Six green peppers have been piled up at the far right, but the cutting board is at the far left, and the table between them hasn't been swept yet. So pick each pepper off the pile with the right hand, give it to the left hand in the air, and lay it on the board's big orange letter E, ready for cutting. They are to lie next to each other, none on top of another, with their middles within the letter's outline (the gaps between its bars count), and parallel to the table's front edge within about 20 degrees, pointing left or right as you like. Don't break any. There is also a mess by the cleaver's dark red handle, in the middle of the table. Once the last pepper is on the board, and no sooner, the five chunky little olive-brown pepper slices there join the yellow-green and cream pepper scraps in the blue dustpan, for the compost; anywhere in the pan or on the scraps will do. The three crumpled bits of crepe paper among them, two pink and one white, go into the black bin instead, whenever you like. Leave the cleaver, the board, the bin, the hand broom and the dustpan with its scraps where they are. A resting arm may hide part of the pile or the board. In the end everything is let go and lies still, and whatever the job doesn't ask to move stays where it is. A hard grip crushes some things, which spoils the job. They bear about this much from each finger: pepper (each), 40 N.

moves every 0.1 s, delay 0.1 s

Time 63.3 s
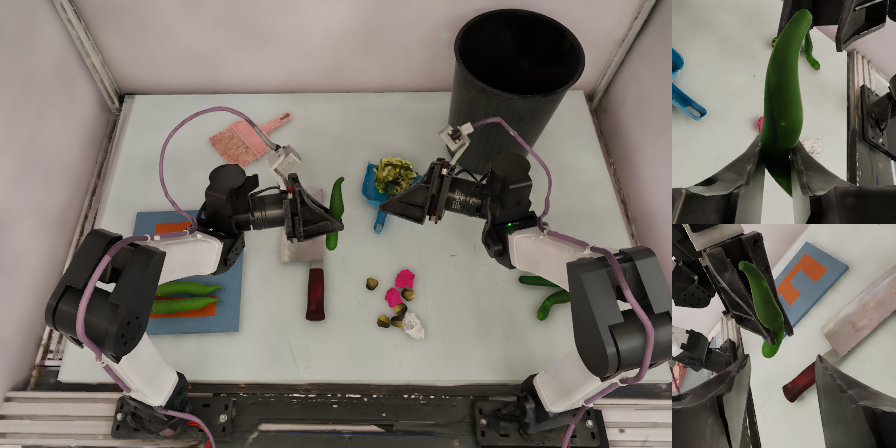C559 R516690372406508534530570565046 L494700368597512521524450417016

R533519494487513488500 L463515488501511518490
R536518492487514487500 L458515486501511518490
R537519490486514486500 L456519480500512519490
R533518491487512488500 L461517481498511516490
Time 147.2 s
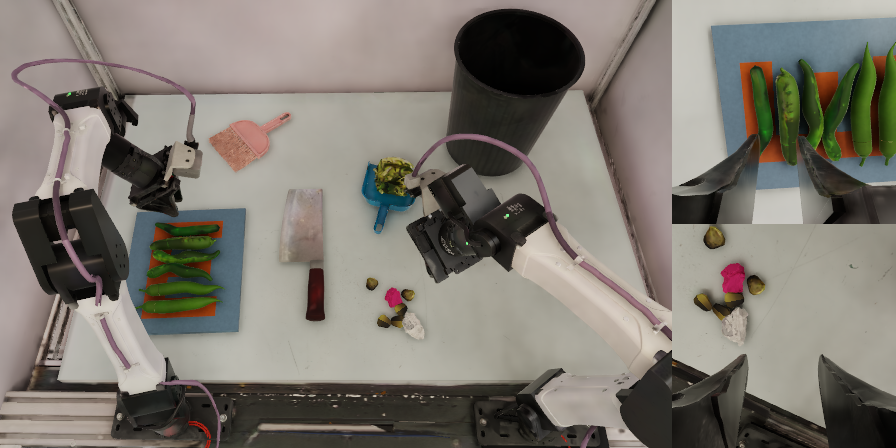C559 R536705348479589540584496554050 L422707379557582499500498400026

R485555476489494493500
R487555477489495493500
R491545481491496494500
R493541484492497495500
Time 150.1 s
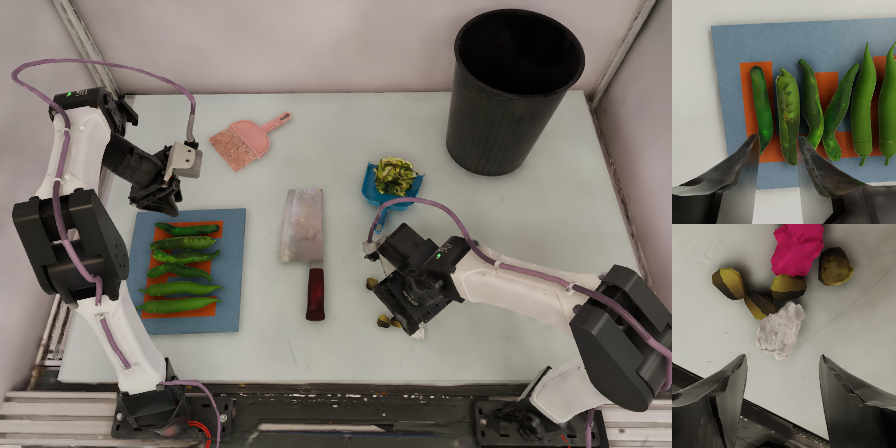C559 R528733336484597520576500565056 L422707379557582499500498400026

R498515498
R499513499
R498512500
R499511499
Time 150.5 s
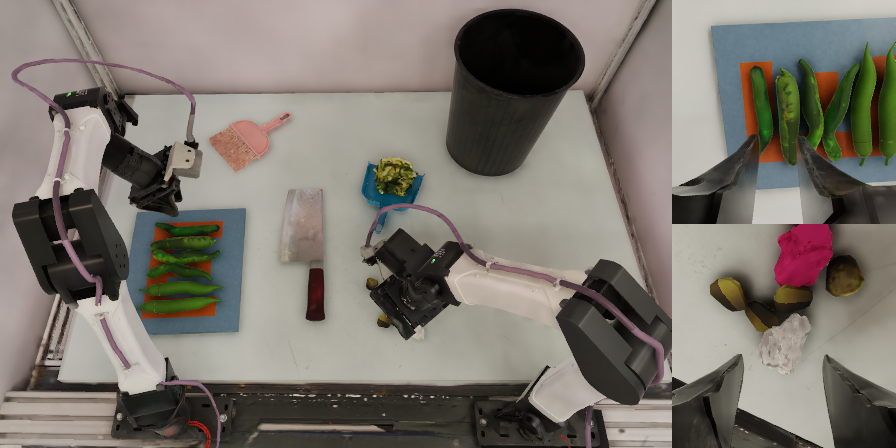C559 R528737335484597519576500565056 L422707379557582499500498400026

R498510499
R499511499
R499509499
R500507499
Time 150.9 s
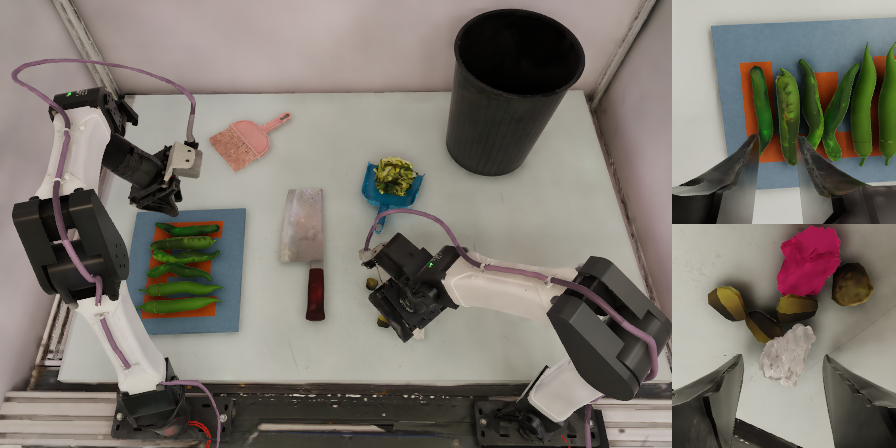C559 R527740335484597520576500565056 L422707379557582499500498400026

R500503499
R500502499
R501502499
R502502499
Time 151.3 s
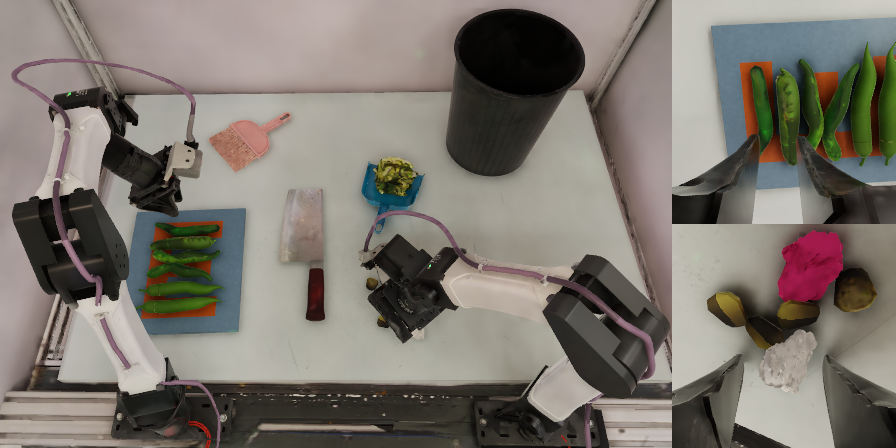C559 R527740336483596520576500565056 L422707379557582499500498400026

R502502498
R502501498
hold
hold
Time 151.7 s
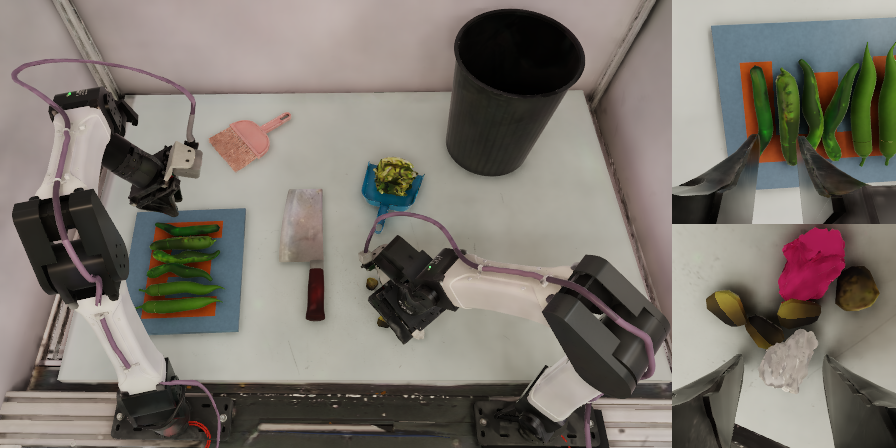C559 R527740335483597520576500565056 L422707379557582499500498400026

hold
R501500499500500499493
R500500500500500499493
R500500500500500499486
R501500500500500499486
R501500500500500499486
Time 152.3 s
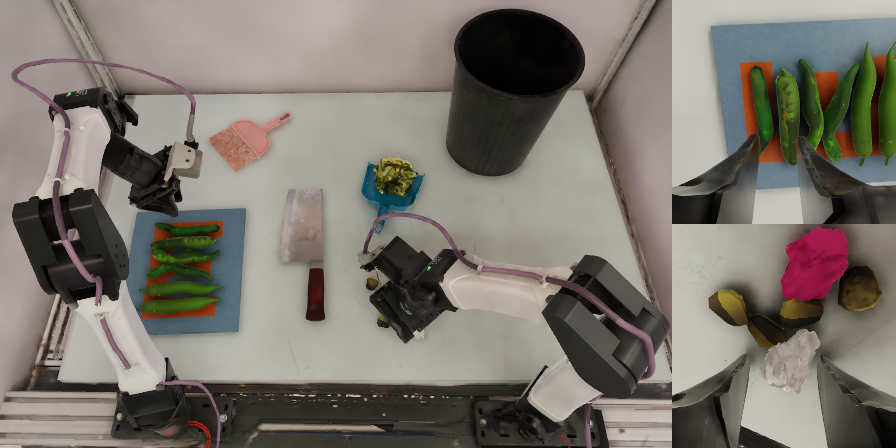C559 R527740335483597520576500565041 L422707379557582499500498400026

R501500500500500500486
R501500500499500500486
R500500500499500500486
R500500500499500500486
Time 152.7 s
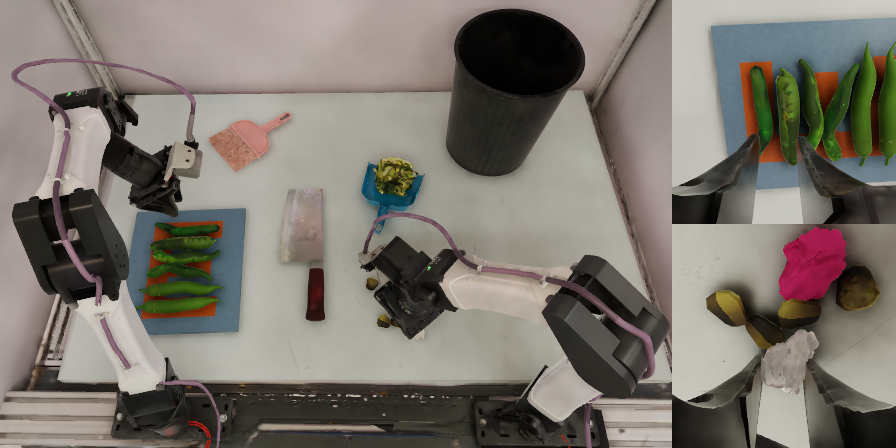C559 R527740335484597520576499565028 L422707379557582499500498400026

R501500500500500500493
R501500500500500500493
R501500500500500500493
hold
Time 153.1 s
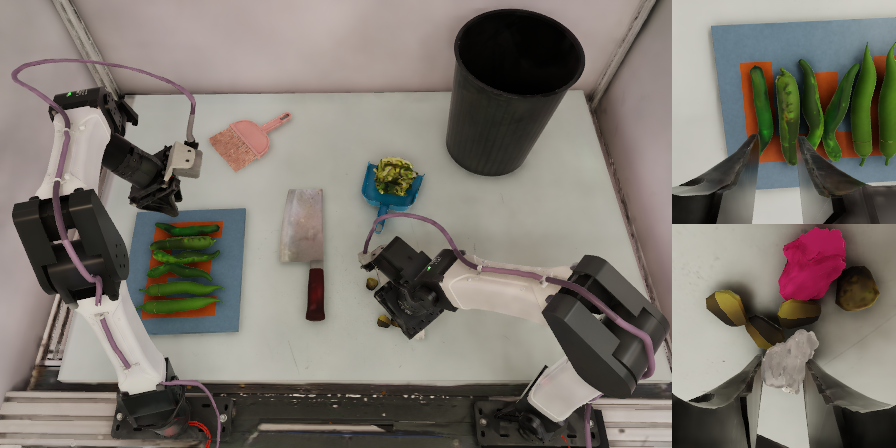C559 R527740335484597520576499565027 L422707379557582499500498400026

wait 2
R503483503501501500490
R505465506502503501490
R510444515507506502490
R511427526512509506490
R517421535516511507490
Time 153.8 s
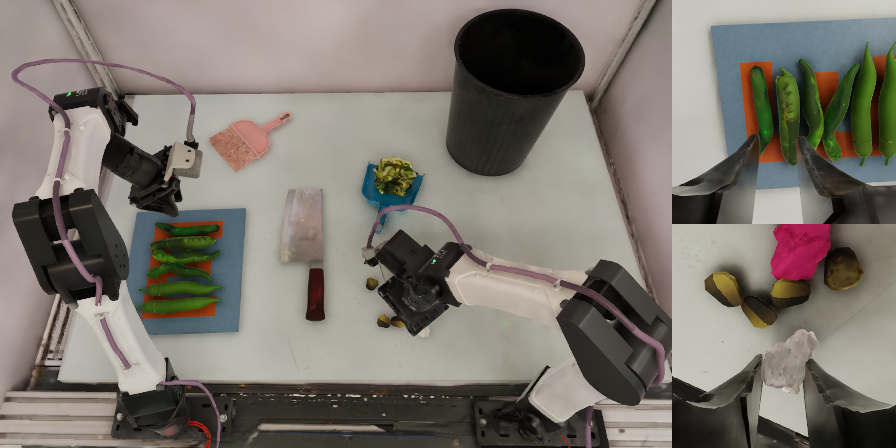C559 R528730337483596523578499562027 L422707379557582499500499400026

R525425537516513505490
R530432538515513502490
R532435539515512501490
R533435542516511502490
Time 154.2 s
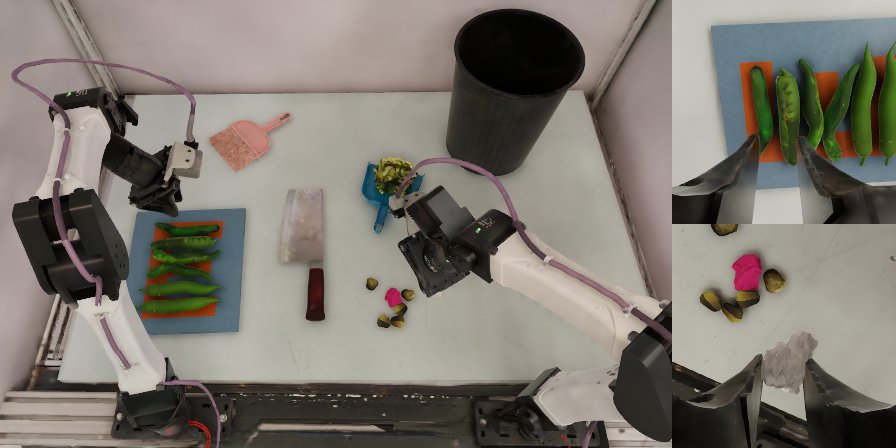C559 R535710349481590538587497549027 L422707379557582499500499400026

R534434544517511503490
R534433546518511503490
R533433546518511503490
R532435548518510503490
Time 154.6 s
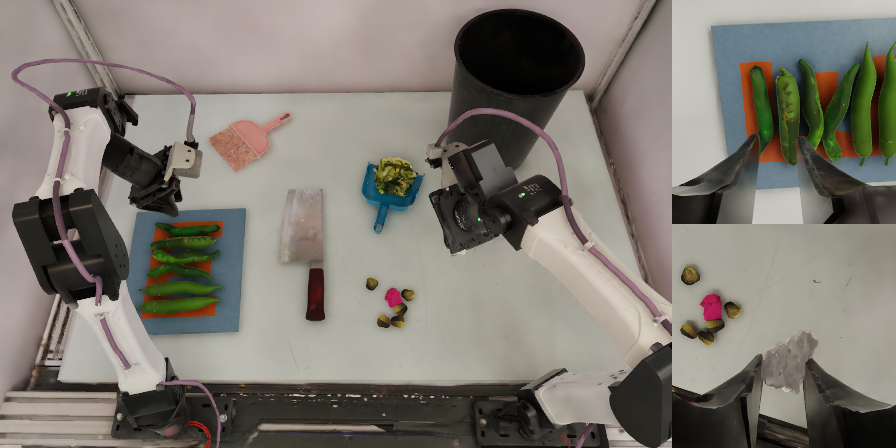C559 R545693362484583553593495536027 L422707379557582499500499400026

R531438549518510503490
R530444553516510503490
R529446554516510503490
R528447558517510504490
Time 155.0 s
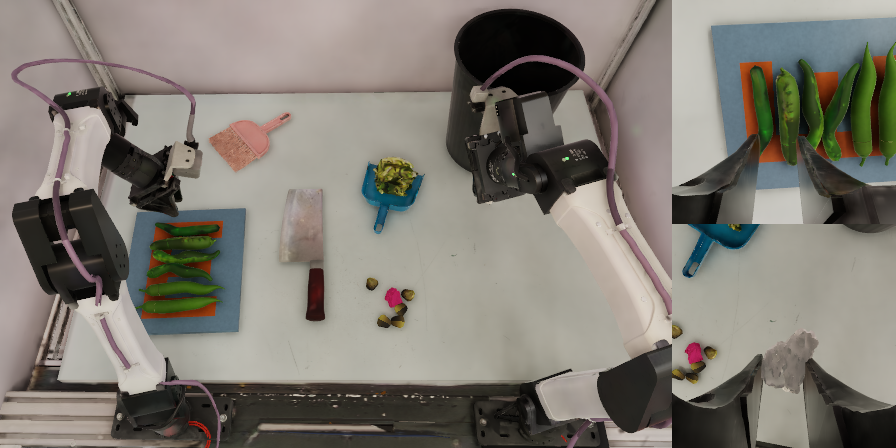C559 R554678375489575565597494524027 L422707379557582499500499400026

R527448559518510505490
R523454556517508505490
R518458554518507504490
R515460552518506504490
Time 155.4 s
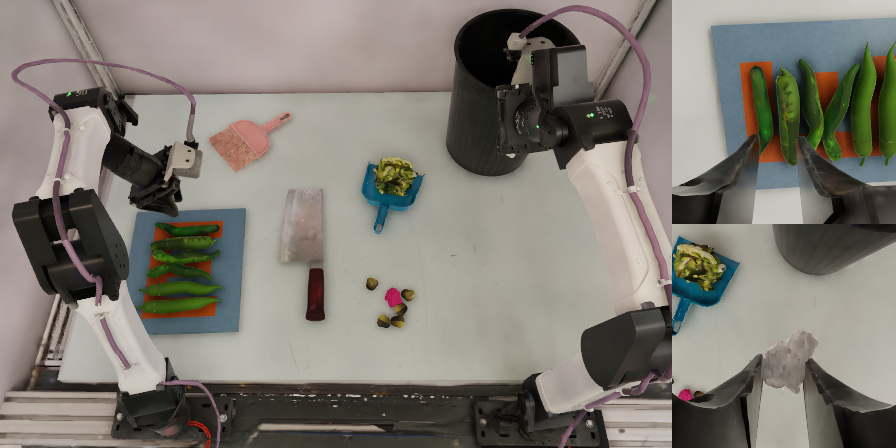C559 R564669391495569573599495511027 L422707379557582499500499400026

R509465540516505503490
R510466542516505504490
R511467545517506504490
R514466552518508504490
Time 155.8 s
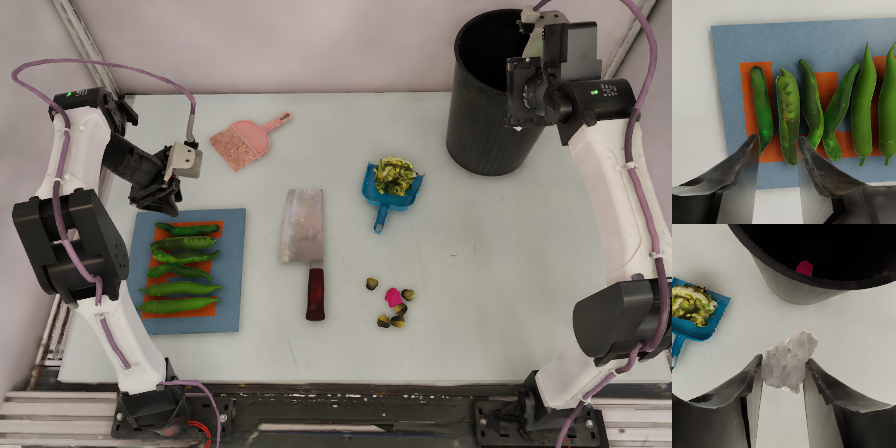C559 R567665401498564577600496506027 L422707379557582499500499400026

R512469544517507504490
R512472545514505503490
R512473545513503503490
R515473553512502502490
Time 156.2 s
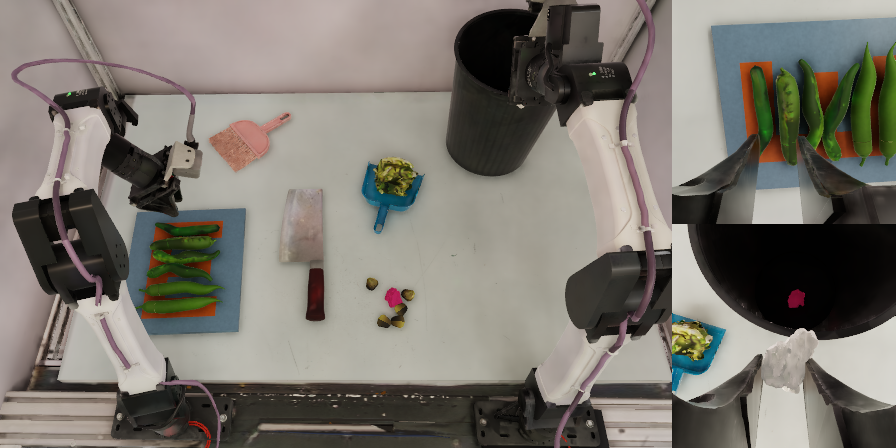C559 R571662415501558582600498501027 L422707379557582499500499400026

R512479541510502502490
R510489537508500501490
R508498534506500501490
R509499538507499501490
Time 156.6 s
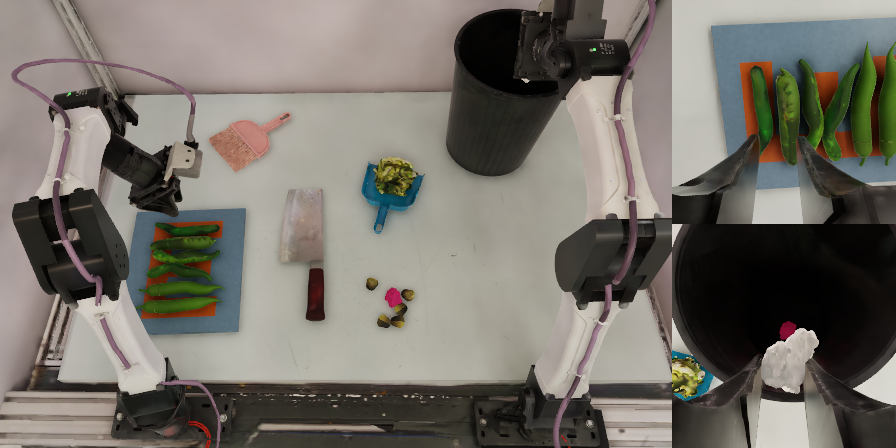C559 R574664427502556583600499498027 L422707379557582499500499400026

R509497533507500500490
R507500525507499500490
R504497519508499499490
R502493518510499499490
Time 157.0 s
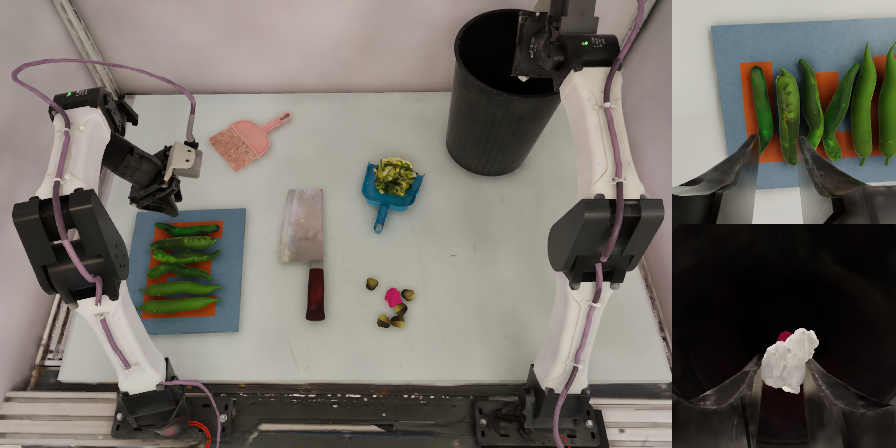C559 R576670433502558581600500498027 L422707379557582499500499400026

R503496518509499499490
R503496516509499499490
R503492516509499499490
R504493515509499499490
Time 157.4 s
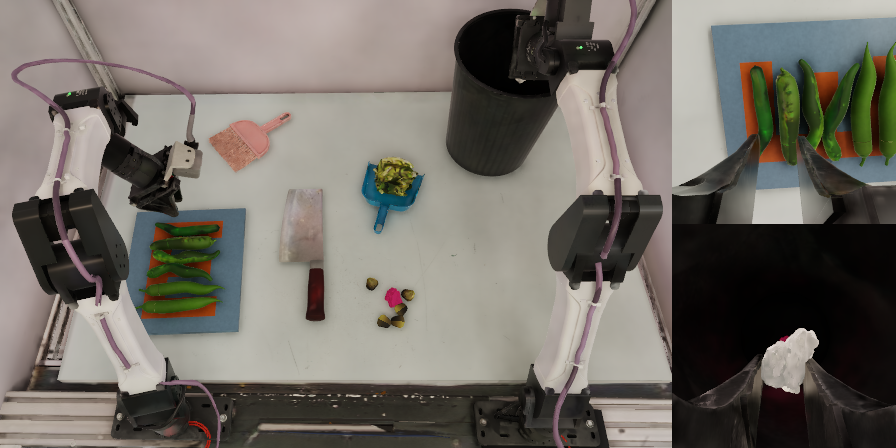C559 R576674435501557582600500498027 L422707379557582499500499400026

R503491514509499499490
R503493514508500499490
R503493514508500499490
R503490513508500499490
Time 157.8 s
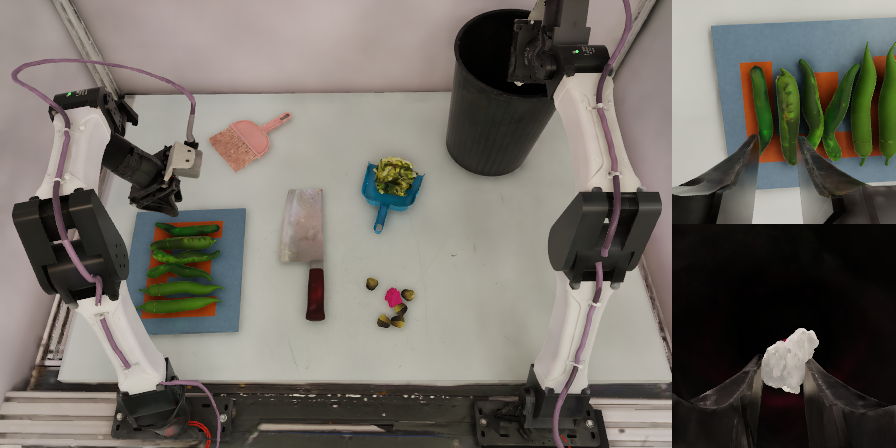C559 R577676436501557582600500498027 L422707379557582499500499400026

R503490512508500499490
R503490511507500499490
R503489510507500499490
R503488510507500500490
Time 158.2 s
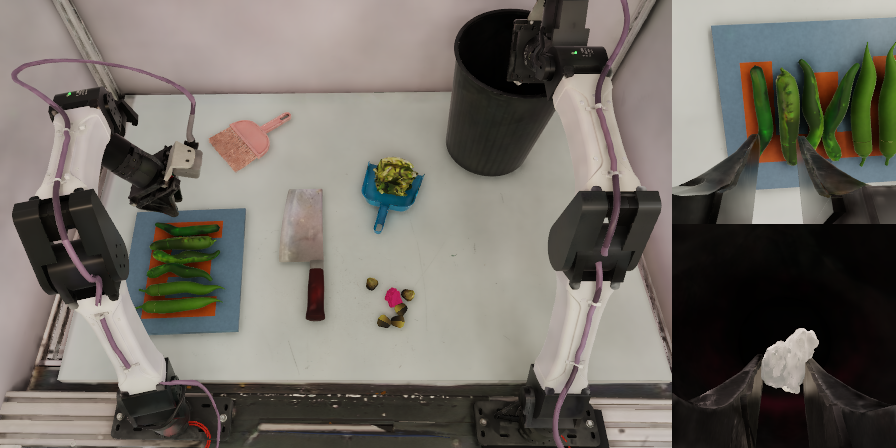C559 R577677437501556583600500498027 L422707379557582499500499400026

R503488510507500499490
R503489509506500499490
R502492506505499500490
R501495504503499500490
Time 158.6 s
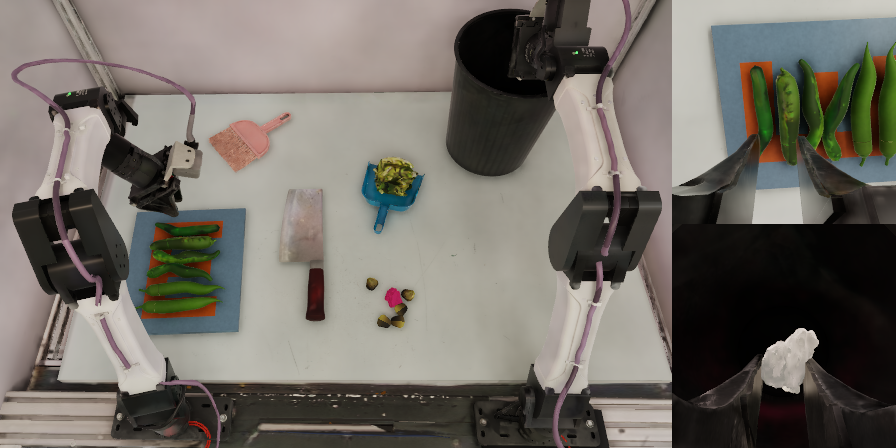C559 R577674439502552585600499498027 L422707379557582499500499400026

R500497502
hold
R498499499
R498499499
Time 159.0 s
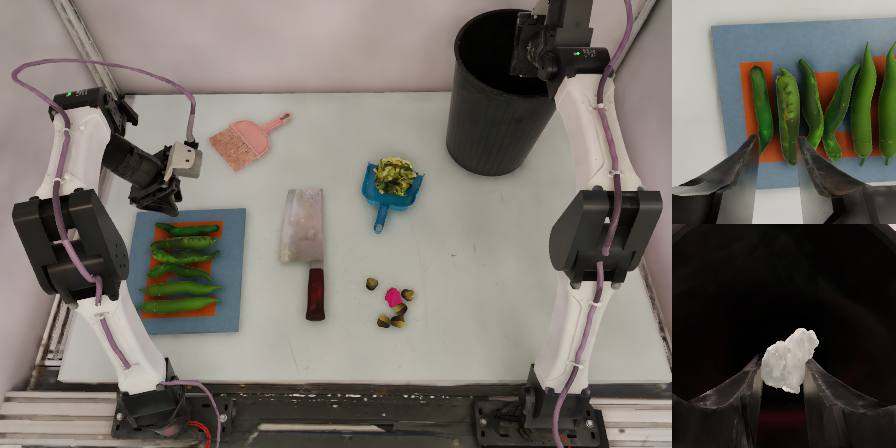C559 R578674440501551586600500499027 L422707379557582499500499400026

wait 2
R499499499500500500515
R500499499500500500515
R500499499500501500513
hold
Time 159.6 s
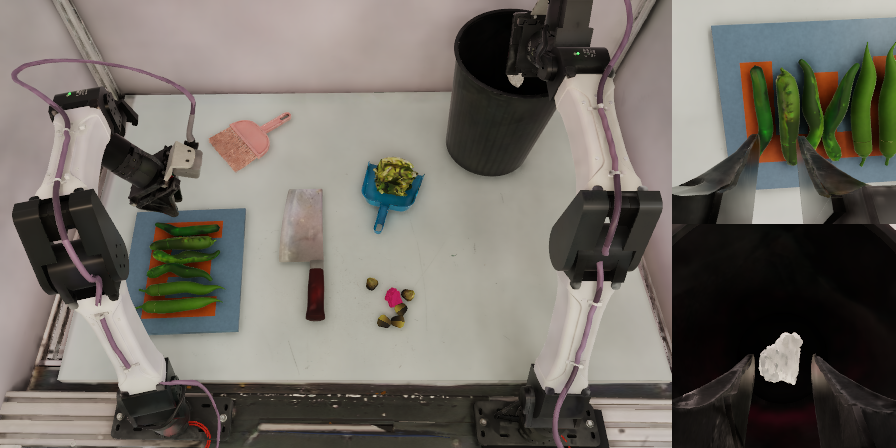C559 R578674440501551586600500499041 L422707379557582499500499400026

hold
hold
hold
R500483495
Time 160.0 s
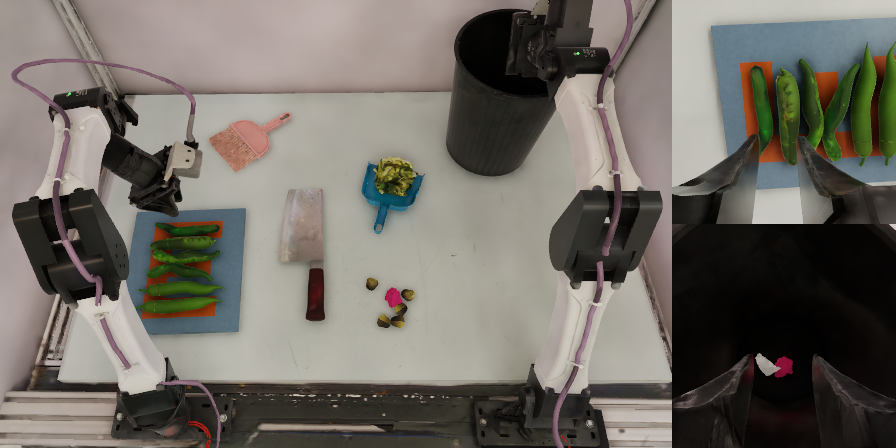C559 R578674440501551586600500499041 L422707379557582499500499400026

R498466491
R493455472
R487453455
R484477442495500500500
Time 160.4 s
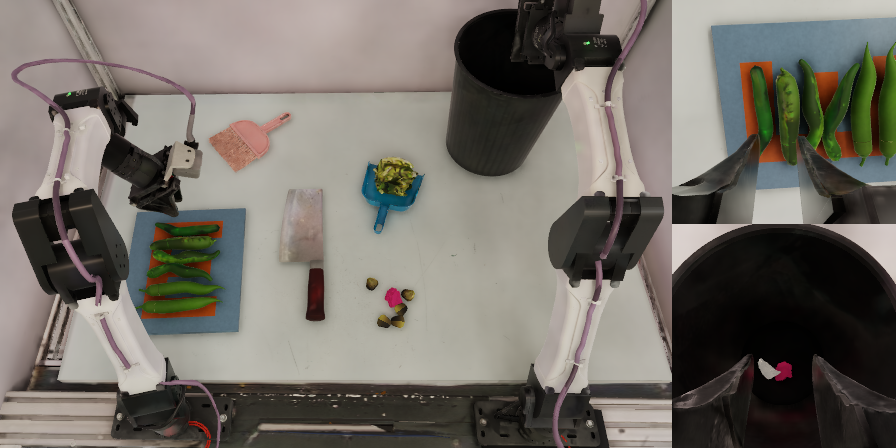C559 R578663437501548588600500499041 L422707379557582499500499400026

R480483438495501500500
R481485441497501501500
R488489458
R489496461496503501500
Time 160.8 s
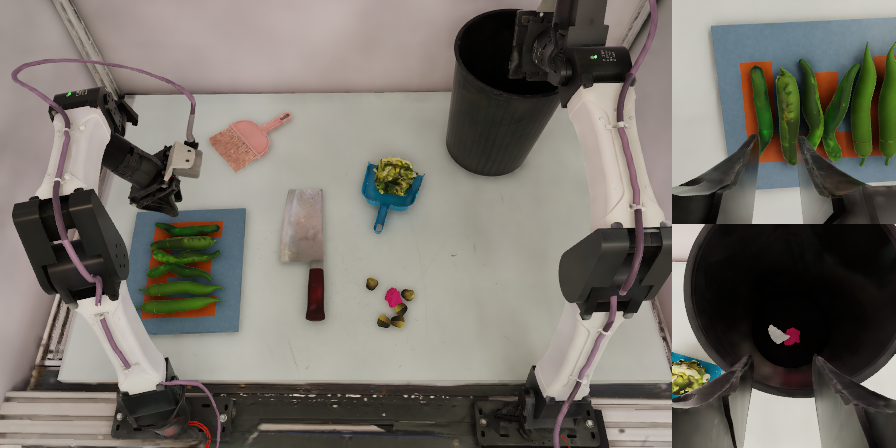C559 R572660422500551586600499500041 L422707379557582499500499400026

R489502460493505501500
R485509452490505501500
R487505459492504501500
R487505458492505502500
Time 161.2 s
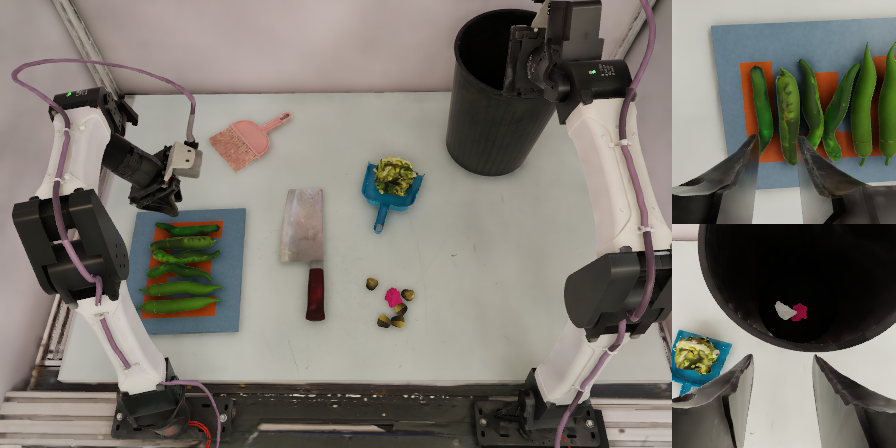C559 R568661412501556583600500499041 L422707379557582499500499400026

R487508458492506502500
R483517453489507502500
R486515461491506501500
R486515463491506501500
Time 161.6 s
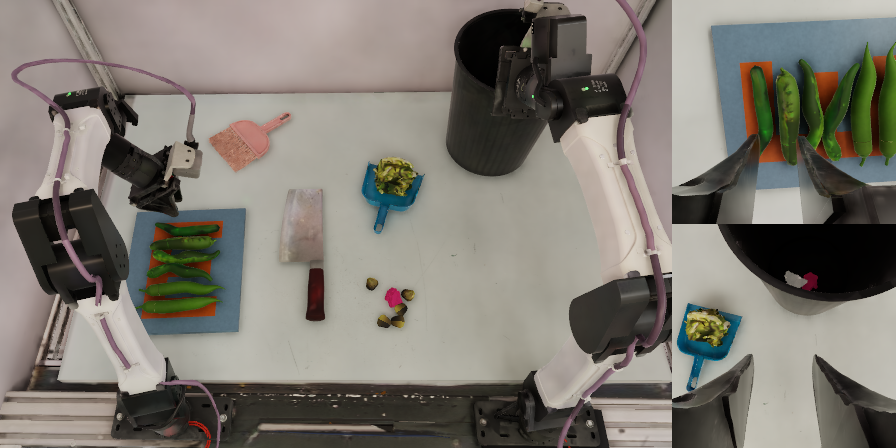C559 R563663401502561579600502496041 L422707379557582499500499400026

R486518464491507501500
R482524460490507501500
R485520466491506500500
R486520468492507500500
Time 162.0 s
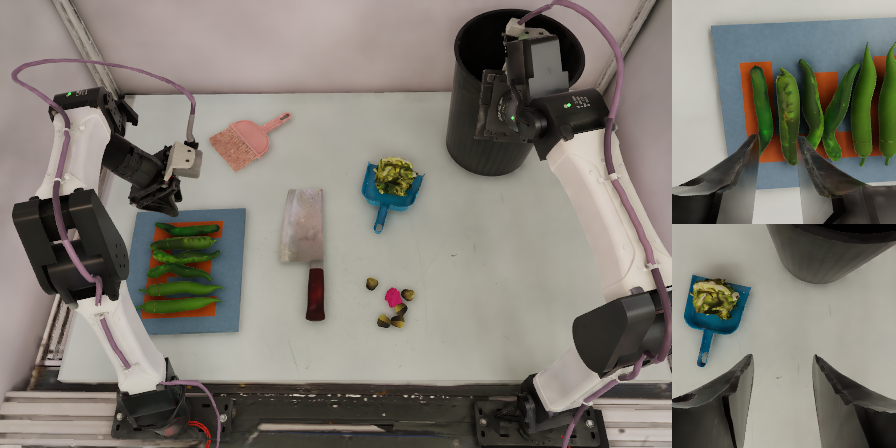C559 R557669393503568574600503494041 L422707379557582499500499400026

R486521471492508500500
R482528467490508500500
R486522471492506500500
R486523473492507500500
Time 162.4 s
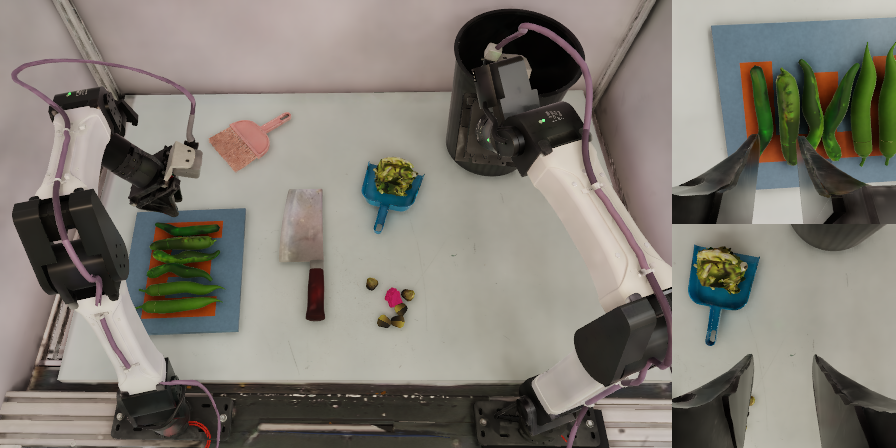C559 R550676386504573568599503491041 L422707379557582499500499400026

R487524474492508500500
R482528472491508500500
R486523475492507499500
R487526477492507499500
